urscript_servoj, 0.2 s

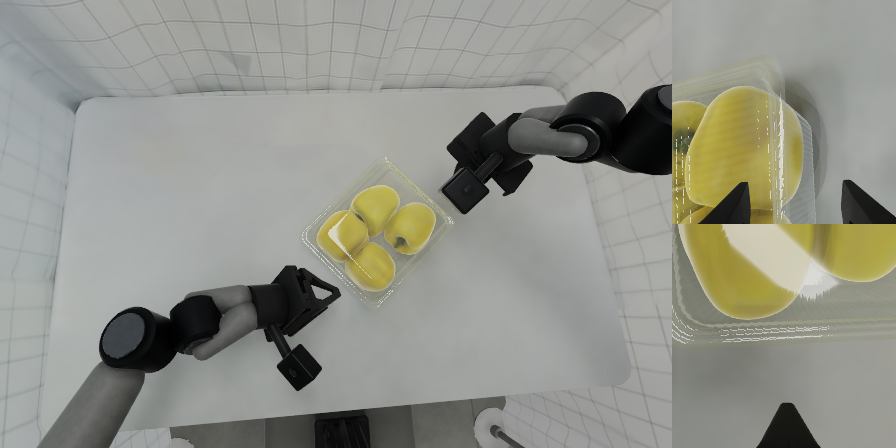R joints -47 59 -61 -102 -17 -12 -63, 415 -163 140, -3 24 -97, 75 65 14, 0. L joints 30 58 -3 -136 -40 -44 -46, 246 42 86, 5 -78 -62, -46 54 -71, 35. Camera 239 62 621, 23 -8 -97, -6 -100 6
servoj([-0.8274, 1.0331, -1.0572, -1.7877, -0.3028, -0.2134, -1.0944]) # right
rq_move(255) # right
servoj([0.5320, 1.0109, -0.0519, -2.3815, -0.7067, -0.7655, -0.8010]) # left
rq_move(155) # left

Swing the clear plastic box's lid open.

servoj([-0.7977, 1.0067, -1.0555, -1.7561, -0.3309, -0.2195, -1.0763]) # right
servoj([0.5090, 0.9697, -0.0917, -2.3481, -0.7425, -0.7740, -0.8050]) # left
